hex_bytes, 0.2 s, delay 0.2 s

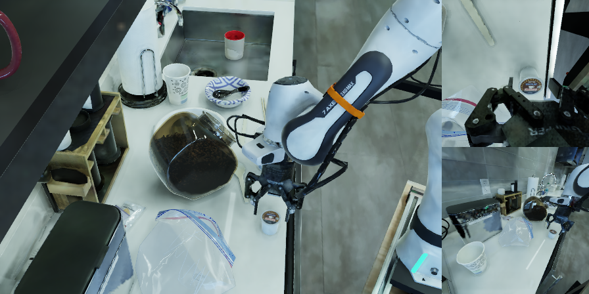R 122 871 748, -7 97 -23, 96 0 -28, 72. Camera 915, 0 66 75, 100 0 0

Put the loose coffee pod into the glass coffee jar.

800800800800800800AF3
